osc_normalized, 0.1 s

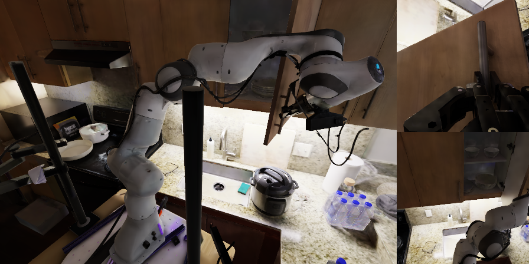R 461 -401 875, 52 55 -65, -72 70 1, 13. Camera -332 -444 1182, 77 43 -48, 49 -87 0

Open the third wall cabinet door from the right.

[0.000, 0.000, 0.000, 0.000, 0.000, 0.000, 0.99]
